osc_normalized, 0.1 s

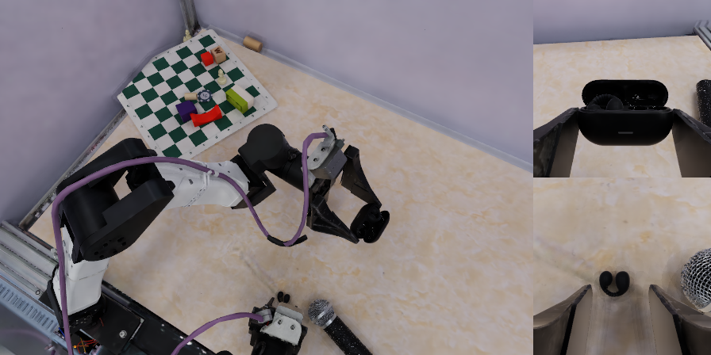R 191 -21 39, 92 15 -36, 17 -99 3, 44. L 367 -68 206, -11 -99 12, -99 12 1, 69. Camera 142 -5 753, 35 19 -92, 49 -87 1

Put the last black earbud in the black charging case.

[0.013, 0.007, -0.017, 0.007, -0.002, -0.009, 0.01, 0.000, 0.000, 0.000, 0.000, 0.000, 0.000, 0.36]
